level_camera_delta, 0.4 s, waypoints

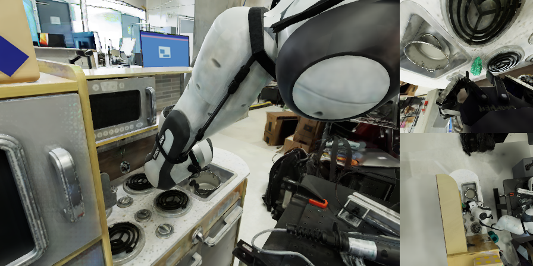R -103 425 686, -15 83 53, -96 0 -26, 56. Camera 484, 2 36 93, 100 -5 0

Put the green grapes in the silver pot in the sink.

R491534521500499500499
